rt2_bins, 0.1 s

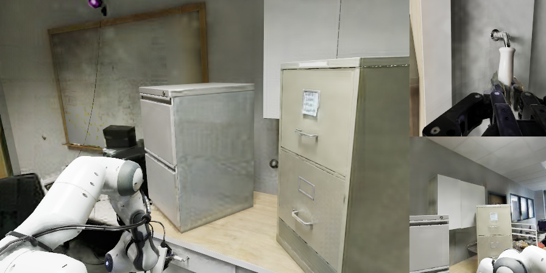R 649 196 -87, 89 -14 -44, -45 -1 -89, 12. Camera -179 -560 753, 81 54 -24, 55 -84 -4

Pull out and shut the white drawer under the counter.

0 128 128 128 128 128 128 255
